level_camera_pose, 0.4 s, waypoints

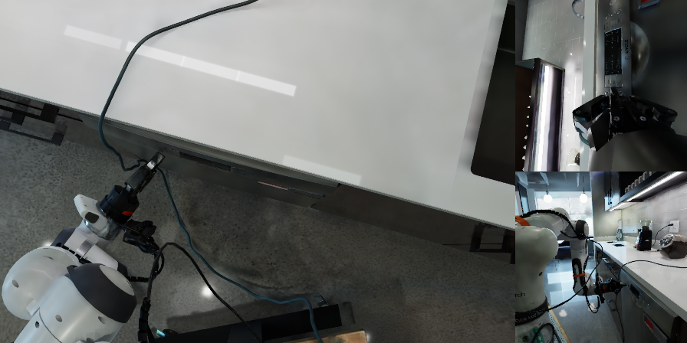R -224 1176 204, 65 -24 72, 8 96 25, 0. Camera 1074, 0 99 15, 100 0 0
R444794301565476572508596525000

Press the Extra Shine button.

R480796285564475572507596527000
